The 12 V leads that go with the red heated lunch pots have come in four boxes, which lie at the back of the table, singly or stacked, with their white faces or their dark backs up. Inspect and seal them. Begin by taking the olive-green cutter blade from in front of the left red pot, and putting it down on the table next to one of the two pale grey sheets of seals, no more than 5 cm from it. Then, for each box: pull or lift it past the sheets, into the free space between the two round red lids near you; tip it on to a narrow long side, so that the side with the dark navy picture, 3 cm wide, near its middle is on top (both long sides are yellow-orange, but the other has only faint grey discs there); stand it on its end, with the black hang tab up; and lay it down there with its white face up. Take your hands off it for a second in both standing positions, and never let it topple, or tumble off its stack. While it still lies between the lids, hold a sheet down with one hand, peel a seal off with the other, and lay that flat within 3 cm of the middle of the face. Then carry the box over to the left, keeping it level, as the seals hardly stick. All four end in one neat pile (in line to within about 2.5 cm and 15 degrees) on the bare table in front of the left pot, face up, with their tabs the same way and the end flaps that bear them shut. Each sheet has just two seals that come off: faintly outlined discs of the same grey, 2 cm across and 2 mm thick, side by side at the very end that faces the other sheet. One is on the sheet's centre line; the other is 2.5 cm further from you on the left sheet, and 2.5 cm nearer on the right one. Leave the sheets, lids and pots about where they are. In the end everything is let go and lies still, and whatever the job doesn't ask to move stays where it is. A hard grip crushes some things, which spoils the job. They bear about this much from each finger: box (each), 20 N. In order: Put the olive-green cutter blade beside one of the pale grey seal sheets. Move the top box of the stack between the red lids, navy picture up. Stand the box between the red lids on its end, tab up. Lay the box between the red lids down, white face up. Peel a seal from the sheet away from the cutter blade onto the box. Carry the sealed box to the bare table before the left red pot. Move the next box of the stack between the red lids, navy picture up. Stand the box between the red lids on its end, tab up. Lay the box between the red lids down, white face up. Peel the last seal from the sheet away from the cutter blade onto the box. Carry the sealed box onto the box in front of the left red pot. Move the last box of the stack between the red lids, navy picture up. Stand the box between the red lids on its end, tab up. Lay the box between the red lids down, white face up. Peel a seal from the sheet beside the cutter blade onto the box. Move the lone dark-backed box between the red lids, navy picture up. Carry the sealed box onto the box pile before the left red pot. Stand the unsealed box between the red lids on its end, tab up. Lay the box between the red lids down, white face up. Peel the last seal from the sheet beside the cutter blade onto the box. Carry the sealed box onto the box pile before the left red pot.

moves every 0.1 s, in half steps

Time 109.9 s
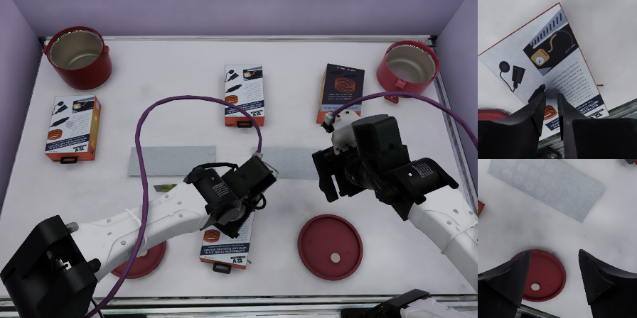C565 R555682325474583549589502545062 L501700306518596523580500439018

L514506507505500494500
L514506507505500494508
L514506507504498493500
L514506507504498493514
L514506507504498493511
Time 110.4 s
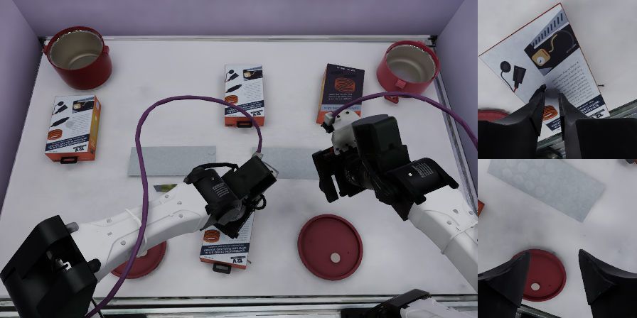C565 R555682325474583549589502545062 L500700306517596524580501439025

L515506505504500493509
L519508503500500491500
L520496501500500491500
L520486501500500491500
L519458494503498490508
L518432487504494488508
L515420454518484482517
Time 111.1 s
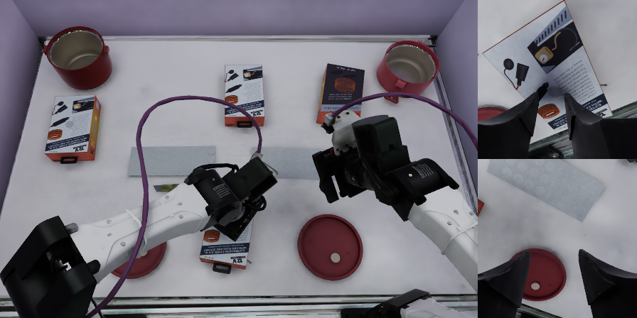C565 R555682324474583549589502545062 L500699305515596525580503440038

L511410425531472475512
L499426401550456467519
L484458393558442464512
L480506416563430464512
L483532444565424461505
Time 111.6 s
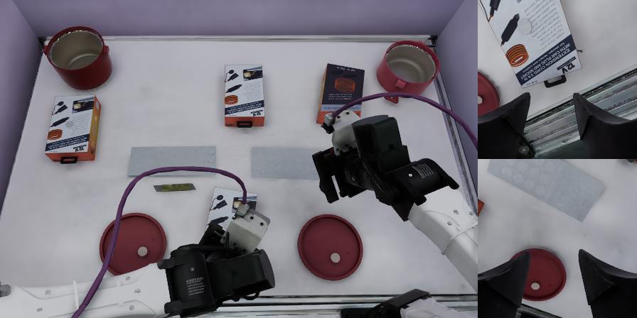C565 R555682324474583549589502545062 L498693281520583552588508453060

L489536481557430462500
L496526504548438462500
L505504521535454466500
L509490527524468474500
L507482521516480481500
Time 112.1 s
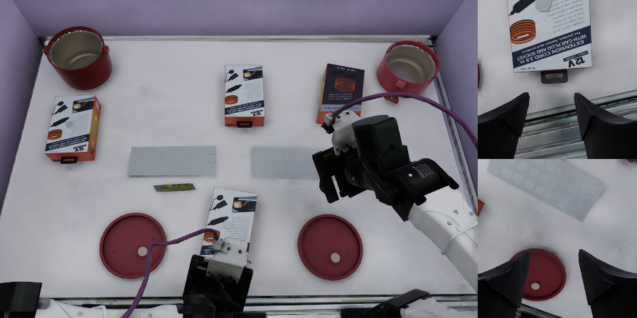C565 R555682324474583549589502545062 L496699278513568572597504478062

L506482514512488486500
L505486512509492491500
L504488509508494493500
L503490508507496495500
L502492505504498496500
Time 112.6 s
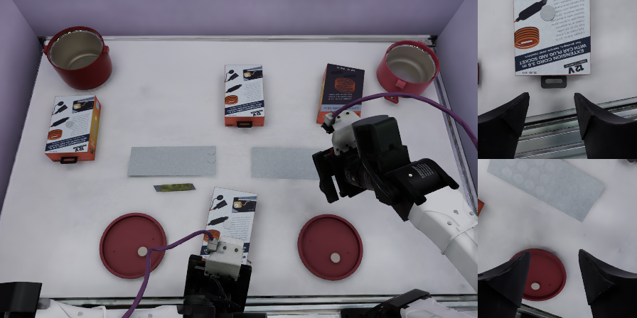C565 R555682324474583549589502545062 L496698280513564575598501482062

L503494504
L502496501
hold
hold
L501510503
L501522507501500498500
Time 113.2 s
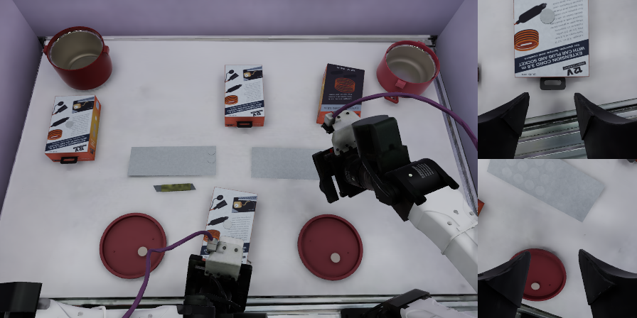C565 R555682324474583549589502545062 L497698280514563576598500483062

L501536512503500499496
L499546515
L501546516504502502500
L501536516
L501530516502500501495
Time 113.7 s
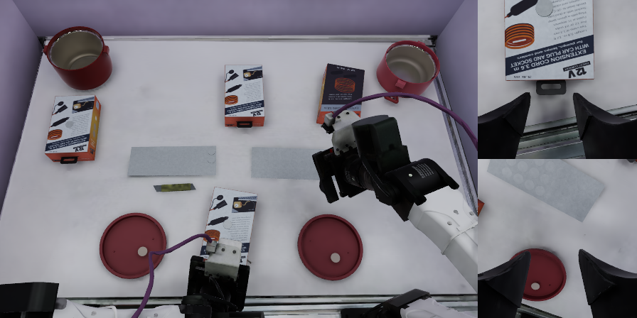C565 R555682324474583549589502545062 L497704281515562577598498482058

L504524515502500501495
L499526515
L495526513
L494524512
L495526513
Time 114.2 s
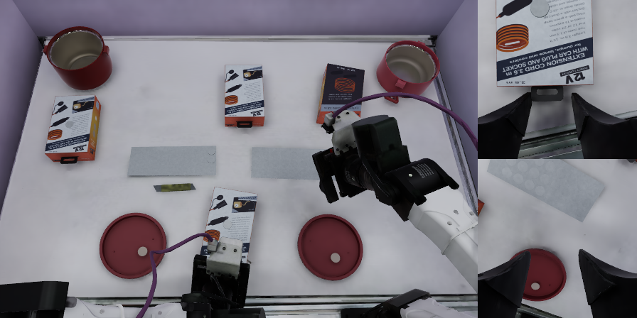C565 R555682324474583549589502545062 L498706283517561577598496482054

L494524512499500506500
L492522512499500506500
L494516508499500506500
L493514505499502506500
L491514504499500506500
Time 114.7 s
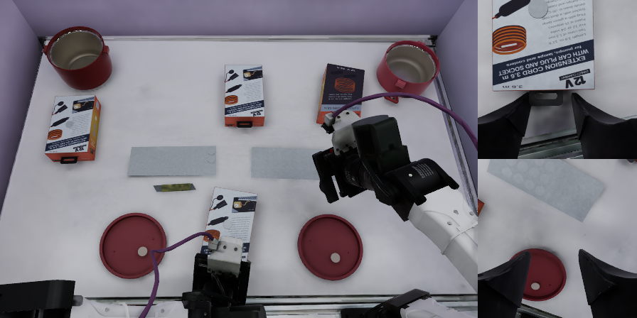C565 R555682324474583549589502545062 L498708283517561577598496482054

L491514504498500508500
L489514504499500506500
L492508503
L496504500
L500500500500500500494
